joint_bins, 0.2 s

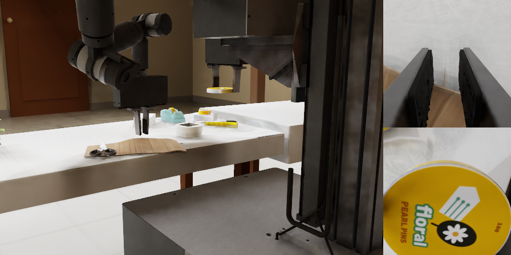R joints 154 -97 35 87 57 -122 -20, 355 -171 150, 1 0 -100, -100 -10 -1, 85. L joints -123 -104 151 -80 -23 107 -69, 384 122 37, 0 1 -100, 4 -100 -1, 15. Camera -644 644 265, 81 -55 -19, -56 -83 0

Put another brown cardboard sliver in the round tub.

128 128 128 128 128 128 128 220 129 129 128 128 128 127 129 43
